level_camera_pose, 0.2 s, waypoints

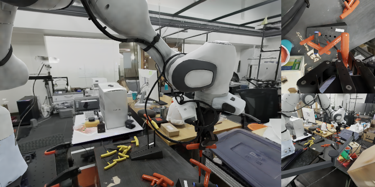R 212 284 444, 0 98 20, 2 -20 98, 17. Camera 570, 0 20 98, 100 2 0
R553571361500598520502480598017

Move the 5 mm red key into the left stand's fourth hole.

R546564367503598521514479597000
